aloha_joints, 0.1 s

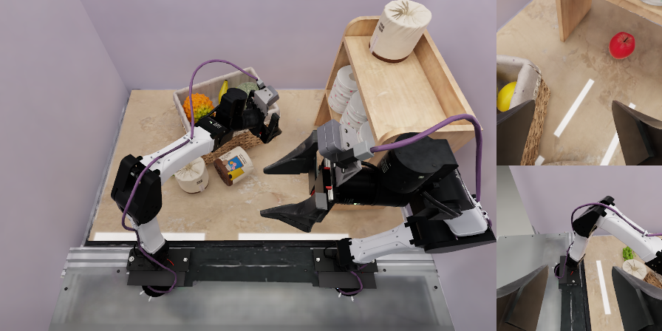R joints 91 66 112 -47 4 -1, 17 -22 545, 6 100 -2, 100 -6 0, 70. L joints -37 102 84 -4 20 4, 390 -64 241, 48 -80 -36, -84 -54 6, 84. Camera -159 8 945, 48 0 -88, 0 -100 0
[-0.645, 1.785, 1.466, -0.064, 0.346, 0.078, 0.99, 1.595, 1.147, 1.954, -0.822, 0.071, -0.010, 0.83]

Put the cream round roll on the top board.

[-0.572, 1.652, 1.442, -0.236, 0.289, 0.093, 1.00, 1.595, 1.147, 1.954, -0.822, 0.071, -0.010, 0.82]
